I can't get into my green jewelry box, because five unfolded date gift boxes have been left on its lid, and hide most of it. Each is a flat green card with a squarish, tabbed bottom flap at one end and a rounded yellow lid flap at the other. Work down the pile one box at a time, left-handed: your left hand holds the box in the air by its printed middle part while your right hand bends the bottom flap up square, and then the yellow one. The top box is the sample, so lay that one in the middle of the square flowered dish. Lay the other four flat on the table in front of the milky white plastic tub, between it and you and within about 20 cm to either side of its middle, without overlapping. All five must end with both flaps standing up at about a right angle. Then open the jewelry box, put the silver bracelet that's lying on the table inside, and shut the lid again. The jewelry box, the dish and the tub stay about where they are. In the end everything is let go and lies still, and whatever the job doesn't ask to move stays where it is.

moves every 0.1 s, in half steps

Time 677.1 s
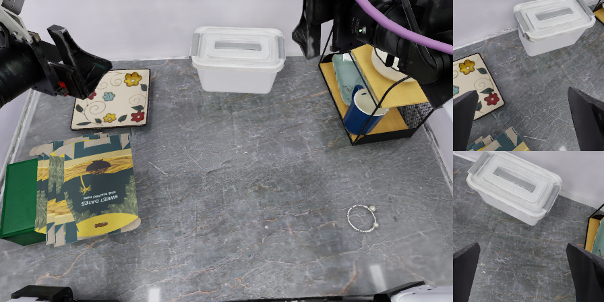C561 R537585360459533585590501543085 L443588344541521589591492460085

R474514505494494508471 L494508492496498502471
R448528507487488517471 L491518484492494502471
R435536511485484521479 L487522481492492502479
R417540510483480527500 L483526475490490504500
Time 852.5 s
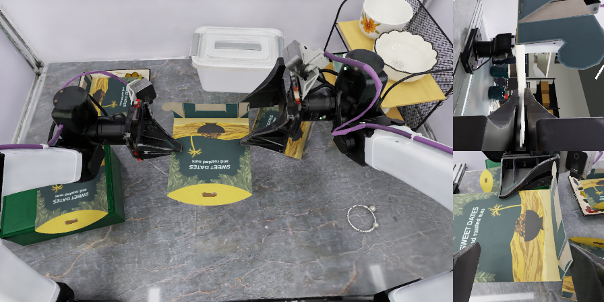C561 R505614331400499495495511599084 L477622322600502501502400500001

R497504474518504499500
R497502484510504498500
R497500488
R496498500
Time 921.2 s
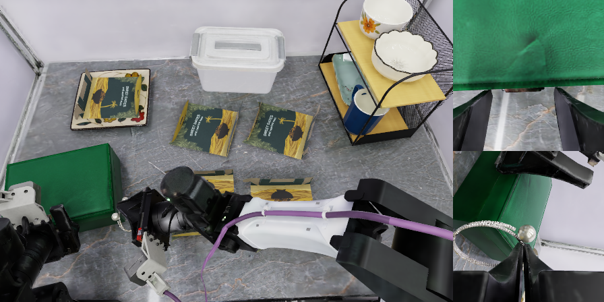C561 R445642298407535490463409518003 L413659293480561577597502524058

R500486502
R500490500
R502492502
R502492502
R502494500
R502494500
R502494500
R502494500
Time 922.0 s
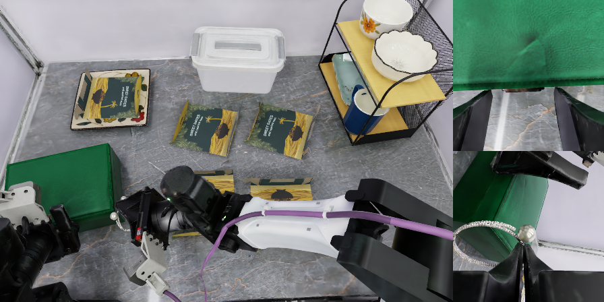C561 R445641299407534490464408518003 L413659293480561577597502524058

R502496500
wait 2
R500504500
R500504500
R500504500
R502504500
R502504500
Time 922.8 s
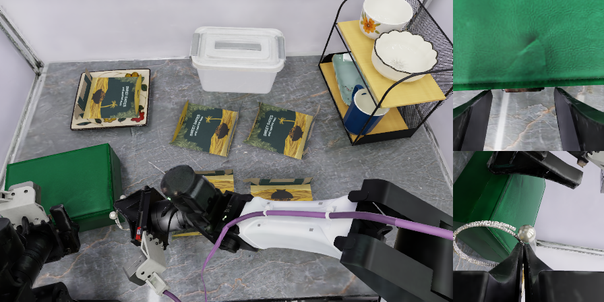C561 R445640299406534490465408517003 L413659293480561577597502524058

R502504500 L500500500500500500460
R500504500 L500500500500500500460
R502504500 L500500500500500500460
R500504500 L498500500498500502468
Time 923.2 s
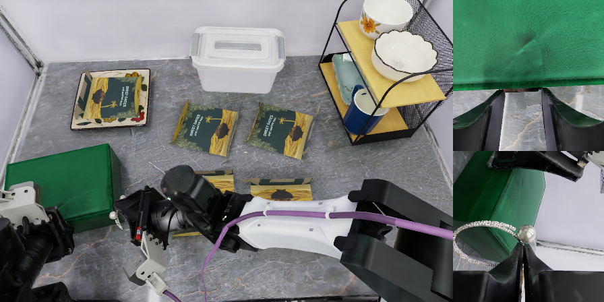C561 R445640299406534490465408517003 L413659293481561577597501523033

R502504502 L498500500498500502467
R502504502 L498500500498500502467
R502504502
R500504500
R500504498
R500504500
R500504500
R502504502
R500504500
hold
hold
R500504500
R502504502
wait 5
L498492500494500500490
L498484502488500497490
L498474502482500497490
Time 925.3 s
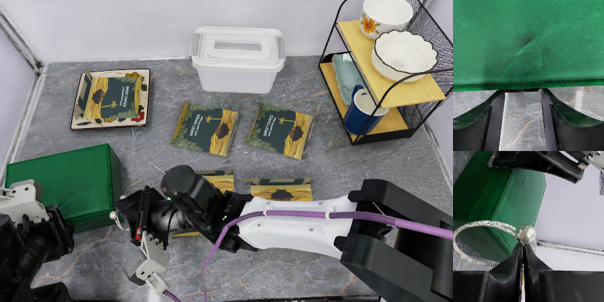C561 R445640299406534490465408518003 L413659294481563576597501523034

L500464504480500497490
L500452506480500495490
L498446508478500495490
L495438512476500493490
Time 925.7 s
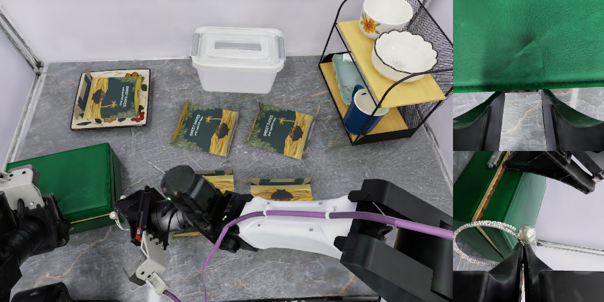C561 R445640299406534490465408518003 L413654294484574565597502523034

L497436514474500493490
L497434518472500493490
L495434520472500493490
L495434524470500491490
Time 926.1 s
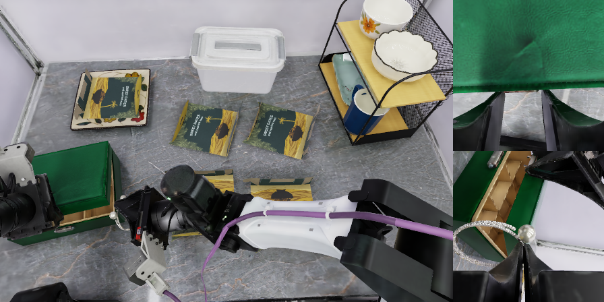C561 R445640299406534490465408518003 L413646296487586549597501523034

L493434526470500491490
L493438528472500491490
L493440528472500491490
L493444530474500491490
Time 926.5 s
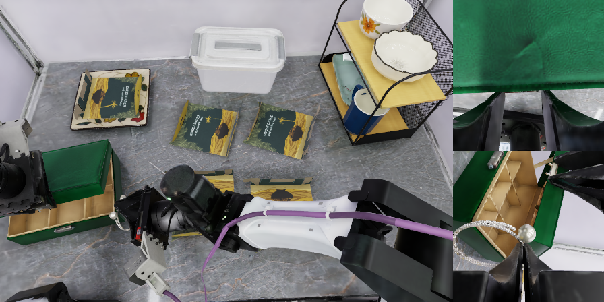C561 R445640299406534490465408518003 L412638300491595531597501522034

L490446532474500491490
L491450530478500491490
L491454530480500493490
L491458528482500493490
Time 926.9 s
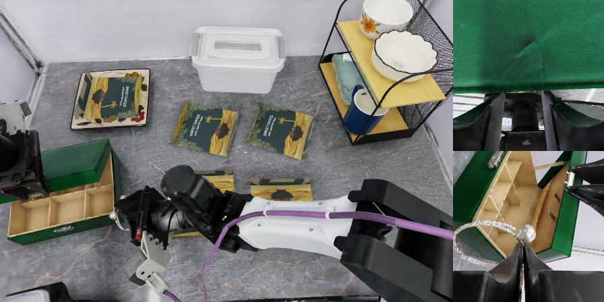C561 R445640299406534490465408518003 L411632304495599516597501522034

L491460528484500493490
L491464528486500493490
L491466526488500493490
L491470526490498496490
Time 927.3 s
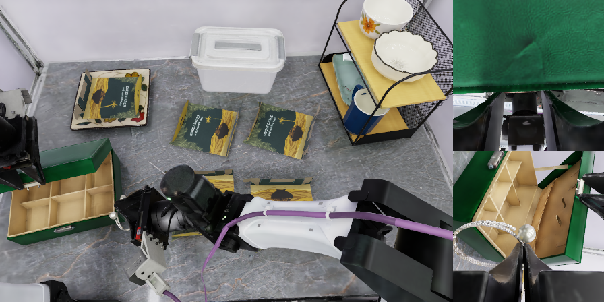C561 R445640299406534490465408518003 L410629308498600504598501522034

L491470524490498496490
L493476518
L495482514
L496486508
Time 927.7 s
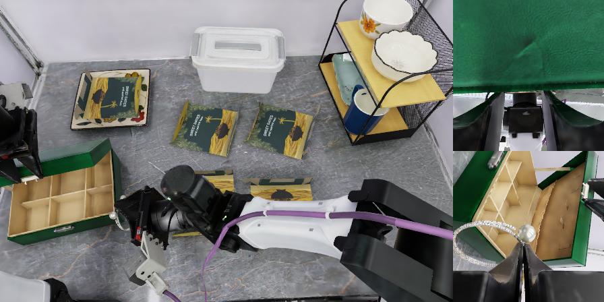C561 R445640299406534490465408518003 L409627310499600499598501522034

L496486508506500498490
L496486508506500498490
L496486508506500498490
L496488506
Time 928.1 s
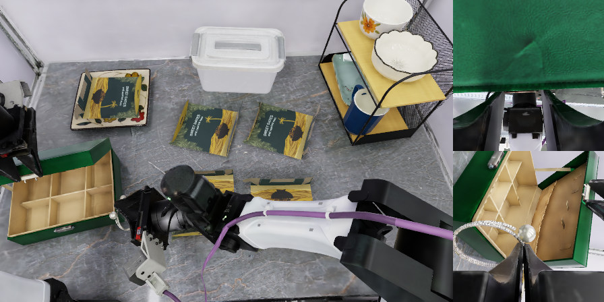C561 R445640299406534490465408518003 L409626311499600500597501522034

L496490502
L498494498
L500496496
L502498496
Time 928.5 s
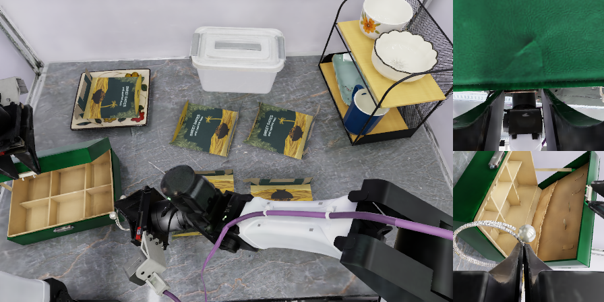C561 R445640299406534490465408518003 L408625311499600502597500523033

L502498496
L502498496
L502498496
L502498496
L502500496
hold
R471496511506506500498
R445492523510512500498
R441490525510512500498
R424480532514512501498
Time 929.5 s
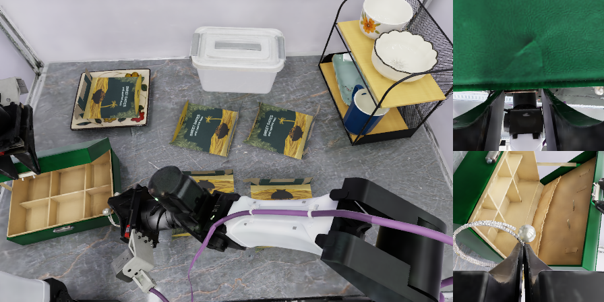C561 R440642301407536495464408517003 L408625311499600502597500522033

R426476534514512501498
R436474533514510501498
R445484529512508499498
R453492524512506497498
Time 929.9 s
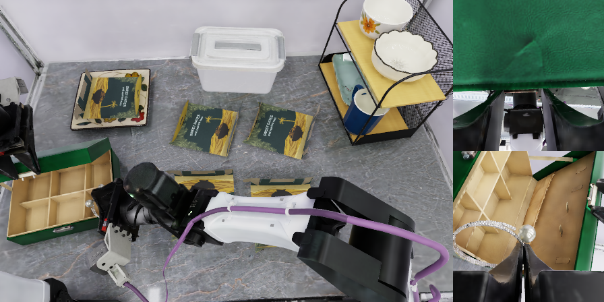C561 R432641305407537501464408516003 L408625311499600502597500522033

R449492524512504497498
R453490520510504498498
R463494514510502496498
R469494511508500496498
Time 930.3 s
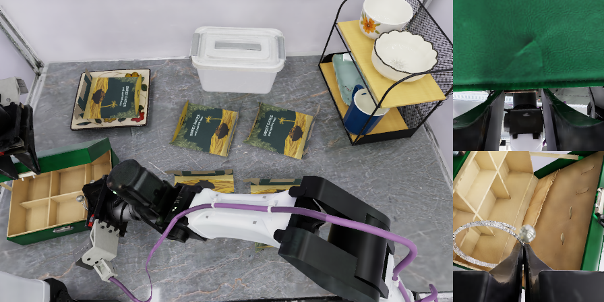C561 R426642308408540504461409514003 L408625311499600502597500522033

R474494509508500496498
R474494509508498496498
R474496507508498496498
R474496507510498496498
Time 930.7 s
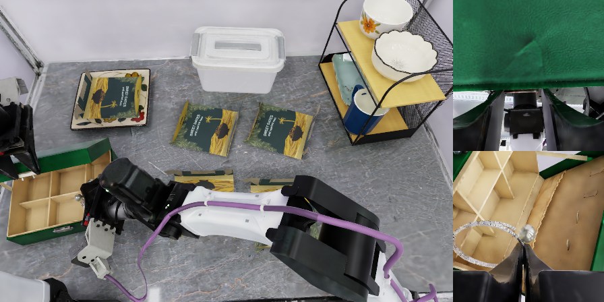C561 R424644309410543504458410513003 L408625311499600502598500522033

R478492505508498498498
R482486501508498500498
R484482501506498502498
R484478501506498504498
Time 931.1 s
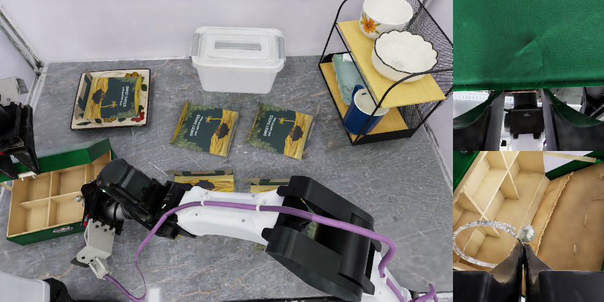C561 R424646309411545505456411513003 L408625311499600502598500522033

R482476501508498504498
R482474501508498506498
R484478501506498506498
R492488502
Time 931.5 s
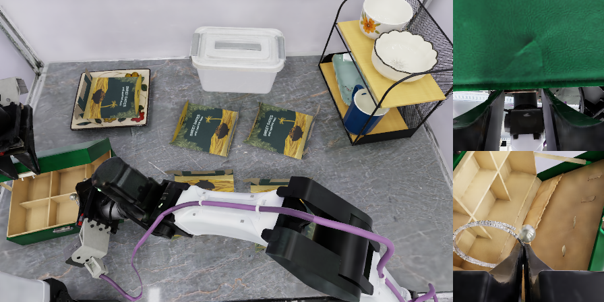C561 R422643309410543505457410511003 L408625311499600502598500522033

R496496502
hold
hold
R498494502
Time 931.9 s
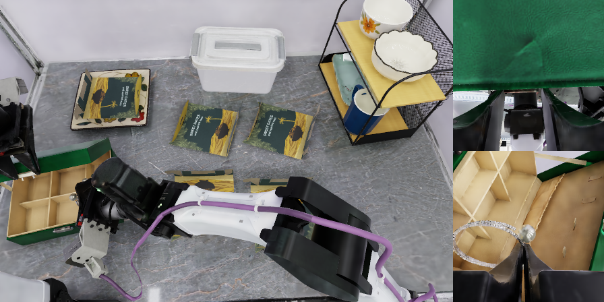C561 R422644309410544505457410510003 L408625311499600502598500522033

R498494502
R498494502
R498496502
R500496500
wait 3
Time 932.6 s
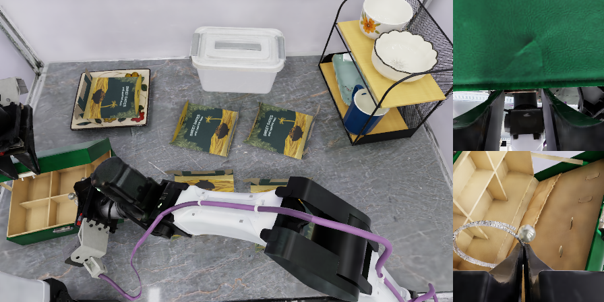C561 R422643310410543505458410510003 L408625311499600502598500522033

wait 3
R500518500500498492498
R498532500501498484498
R496548500501498478498
R496562500499498472498
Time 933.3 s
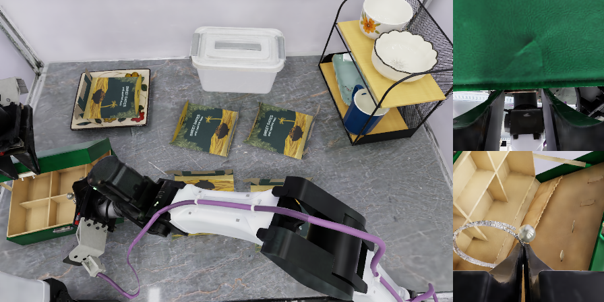C561 R421644310410544505457410509003 L408625311499600502598500522033

R502568498499498470498
R504566498499500470498
R508558496499500472498
R506542494501500478498
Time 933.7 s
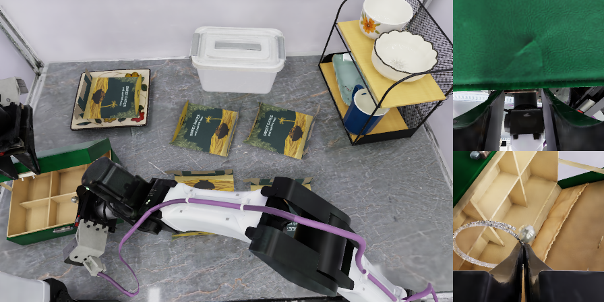C561 R419651311415553504448415508003 L408625311499600502598500522033

R508538494501500480498
R508536496501500482498
R506536496501500482498
R506540498499500482498
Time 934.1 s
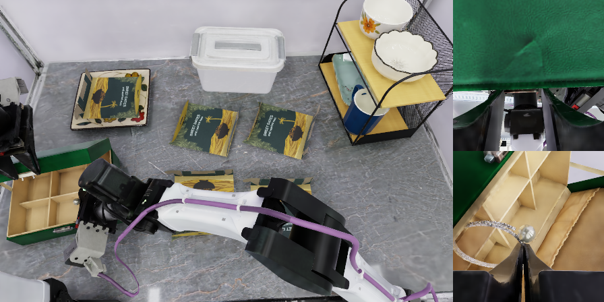C561 R419654311418557504443418508003 L408625311499600502598500522033

R506540496499500480498
R506534496499500484498
R508526494501500486498
R510522494501500488498
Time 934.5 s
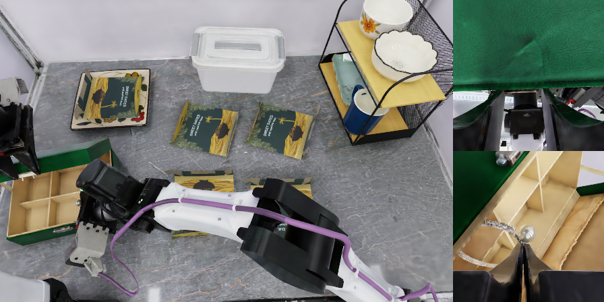C561 R419656311420560504440420508003 L408625311499600502598500522033

R508518494500500490498
R508516494500500490498
R506516494500500492498
R506512496500500492498
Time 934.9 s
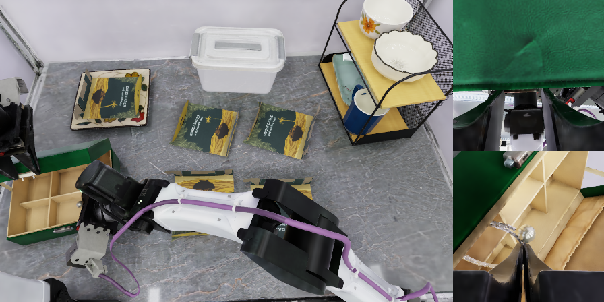C561 R420657310421562504439421508003 L408625311499600502598500522033

R504510496
R504508500
hold
hold
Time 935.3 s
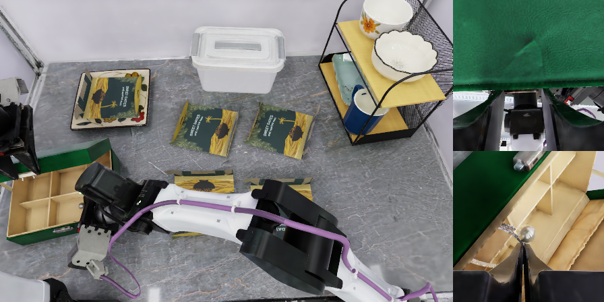C561 R420659310423564504436423507003 L408625311499600502598500522033

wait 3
R496504502498500500498
R496510502496502498498
R494514502496502494498
R496516500496502494498
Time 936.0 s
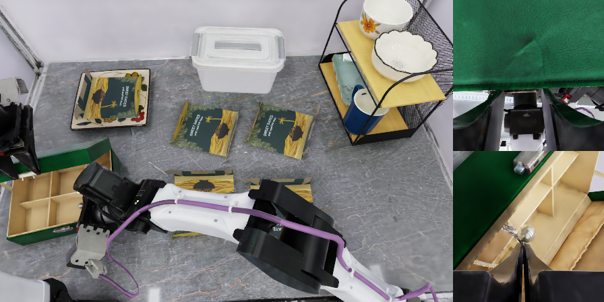C561 R419660310424565504436424508003 L408625311499600502598500522033

R500512498496502494498
R502508496
R502504496
hold
